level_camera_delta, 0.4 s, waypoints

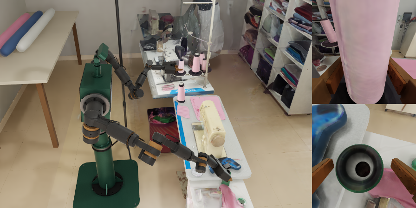R 412 1262 1118, 61 76 21, 34 0 -94, 72. L 209 1102 2154, 99 10 13, 13 0 -99, 45. Camera 1310, 0 56 83, 100 0 0

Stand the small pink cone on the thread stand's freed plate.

R500500500500500500454 L500500500500500500527
